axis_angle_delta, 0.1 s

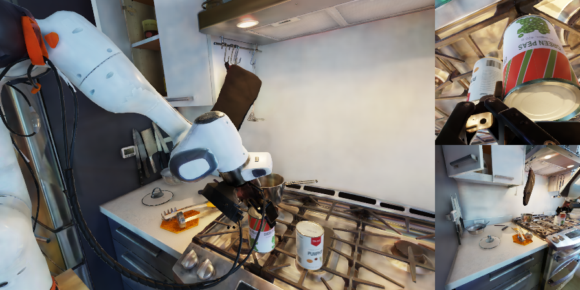R 484 -307 196, 39 -17 -91, 39 92 0, 76. Camera -4 -560 562, 75 61 -25, 61 -78 -8

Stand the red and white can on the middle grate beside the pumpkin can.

position: 1.5 -4.6 -0.1; rotation: 0.08 -0.12 -0.99 0.5; gripper: 3.5
